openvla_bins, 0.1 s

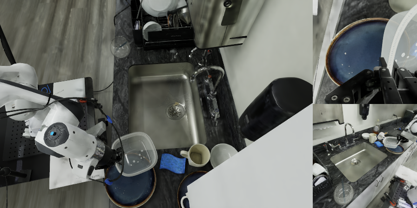R -153 240 814, 34 46 82, 86 -51 -7, 9. Camera 974, -1 -45 -89

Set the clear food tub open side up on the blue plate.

125 138 128 131 133 130 0
